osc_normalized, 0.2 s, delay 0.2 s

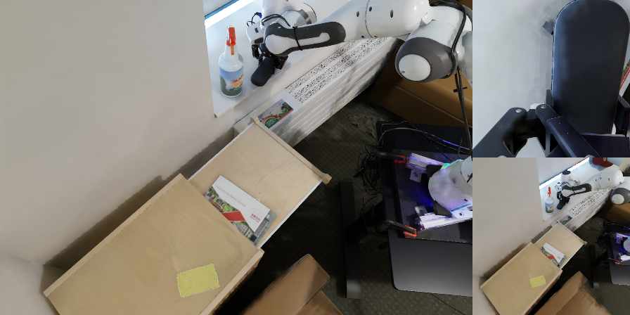R 615 -454 71, 0 0 -100, -89 45 0, 61. Camera 666 414 1050, 3 -43 -90, -100 -9 1

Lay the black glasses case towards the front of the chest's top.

[-0.003, 0.004, 0.025, 0.000, 0.000, 0.000, 0.52]
